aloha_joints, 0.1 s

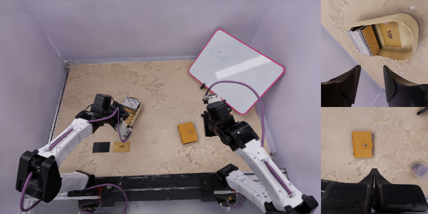R joints 26 53 54 -56 10 14, 206 -227 180, 58 9 -81, 15 -99 -1, 0. L joints -21 79 50 -27 11 113, 339 176 111, 42 -38 -83, -55 62 -56, 50. Camera -86 -27 938, 47 0 -88, -4 -100 -2
[-0.361, 1.382, 0.873, -0.480, 0.200, 1.977, 0.56, 0.456, 0.918, 0.948, -0.969, 0.167, 0.246, 0.00]

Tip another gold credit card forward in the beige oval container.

[-0.361, 1.386, 0.812, -0.326, 0.223, 1.964, 0.56, 0.456, 0.918, 0.948, -0.969, 0.167, 0.246, 0.00]
